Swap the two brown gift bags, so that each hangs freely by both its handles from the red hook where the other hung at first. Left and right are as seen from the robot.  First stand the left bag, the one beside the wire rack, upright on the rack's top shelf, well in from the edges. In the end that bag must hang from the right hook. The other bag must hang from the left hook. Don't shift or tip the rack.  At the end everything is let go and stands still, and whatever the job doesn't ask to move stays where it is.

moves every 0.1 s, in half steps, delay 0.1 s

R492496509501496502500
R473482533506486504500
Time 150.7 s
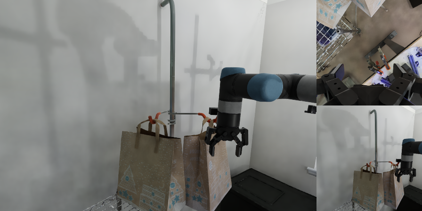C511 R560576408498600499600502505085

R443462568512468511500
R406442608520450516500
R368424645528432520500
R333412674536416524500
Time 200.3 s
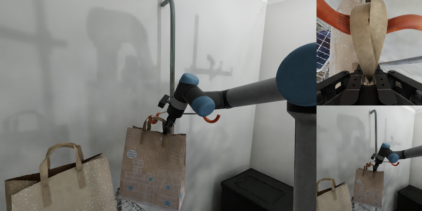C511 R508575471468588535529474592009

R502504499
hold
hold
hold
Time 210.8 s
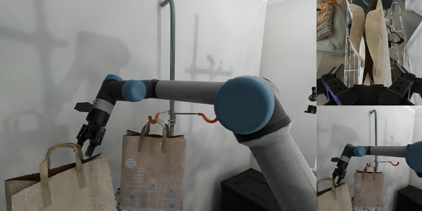C511 R434574399471583452428514568085

R493524486
R496520489497500497500
R496520489
R496520489
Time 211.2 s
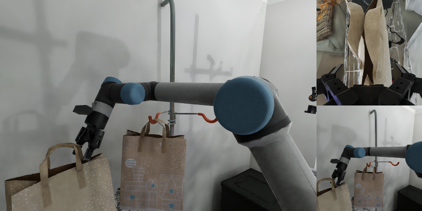C511 R433577398471583452428515568085

R498518488
R498516488
R499516490
R497516491
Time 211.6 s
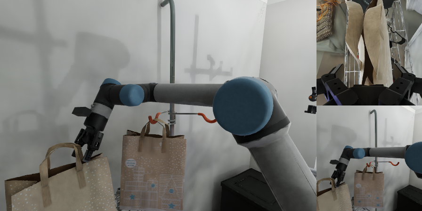C511 R432578397472583452428515568085

R497516491
R497514491
R499514490
R499514492
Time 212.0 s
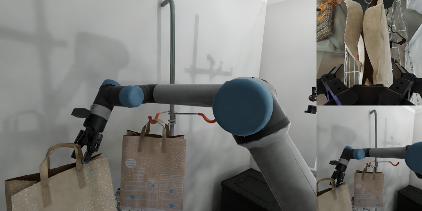C511 R432579397472583452428515568085

R499514492
R499514492
R499514490
R499514490
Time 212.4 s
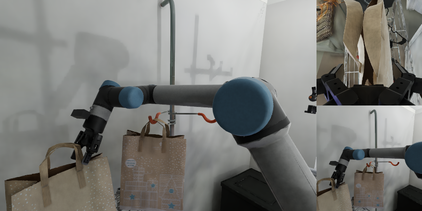C511 R432580397472583452428515568085

R497514491
R497514492
R499512492500500500460
R500510494500500500460
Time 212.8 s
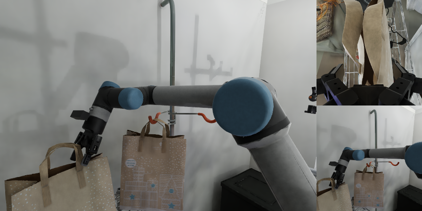C511 R432581396472583452428515568085

R500510494499500498460
R501506496
R501504496497500499460
R501504496497500499460
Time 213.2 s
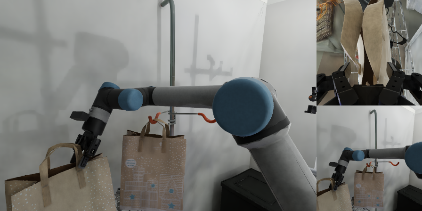C511 R431581396472583452428515568056

R501504497498500501460
R501502497500500500460
R502502499500500500460
R500500500500500500471
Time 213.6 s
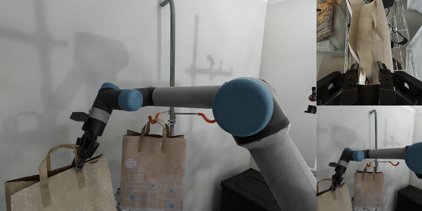C511 R432582395472583451428516568023

R500498500500500500483
R500498500500500500482
R500498500500500500482
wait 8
R501486502
R501474502
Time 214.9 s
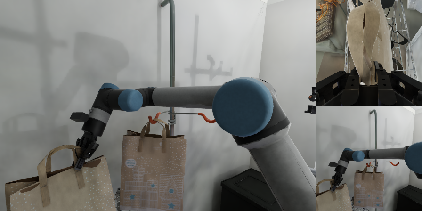C511 R432582395472583451428516568018

R501466502
R501458504
R501452504
R501446504
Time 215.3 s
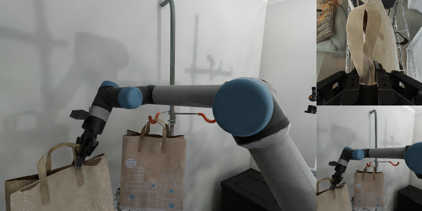C511 R432579395473583451429517568017

R501446504
R502444506
R502442506
R502450506
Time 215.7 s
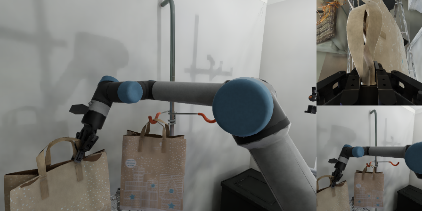C511 R432575395473583450429517568017

R502460506
R500470506
R500478506
R500484506
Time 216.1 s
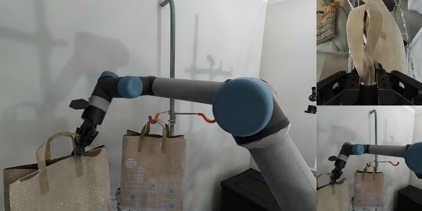C511 R432571395473583450429517568017

R500488506
R500490506
R501490504
R501492504
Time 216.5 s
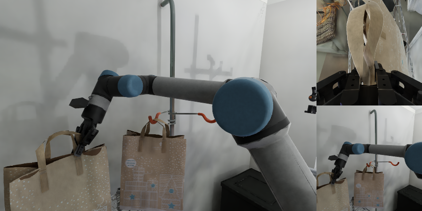C511 R432570395473583451429517568017

R501494502
R500496500
hold
hold
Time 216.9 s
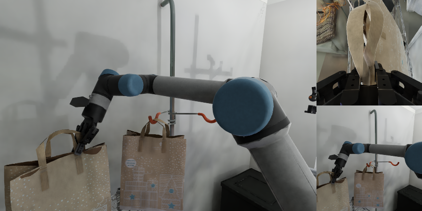C511 R432569396472583451428516568017

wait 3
R520496502
R570486506498500494490
R642472508494498489490
R721464504490498484490
R787460486487498481490
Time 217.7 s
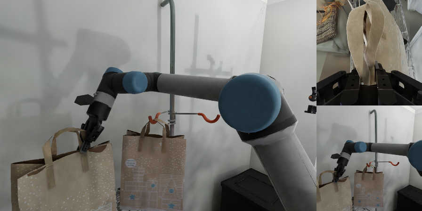C511 R439567396474583451429518568017

R741472483488500485490
R761480459484500484490
R759490441482500485490
R704498447485500488490
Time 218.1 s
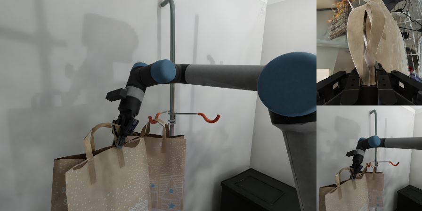C511 R470562395479582447430526566016

R690504439486498490490
R648508445489498491490
R603508460492500494490
R565508473494500496490
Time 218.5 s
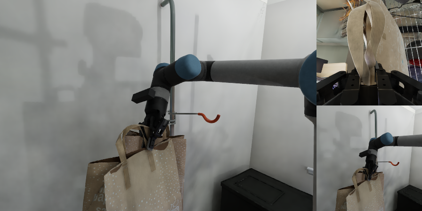C511 R494561388483580442431532565016

R535506486
R518506492
R509506495
R506506498
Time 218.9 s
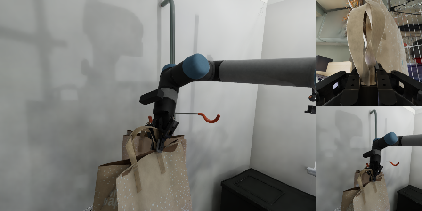C511 R499561386484579441431534564016

R504506499
R502504499
hold
hold
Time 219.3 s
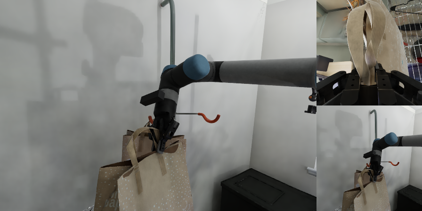C511 R500562386484579441431534564016

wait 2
R513498513
R550492546502502499490
R608486586504504499490
R673476620504508499490
R733468638504510499490
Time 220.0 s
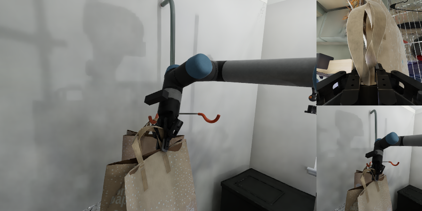C511 R506562390484579441432534565016

R698472608504508499490
R725468594502508499490
R736464571500506500490
R746462551496506501490
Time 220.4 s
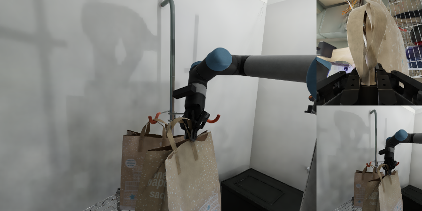C511 R531558405482580443434534568016

R730462529494506502490
R682470512495504504490
R621478501
R571488497
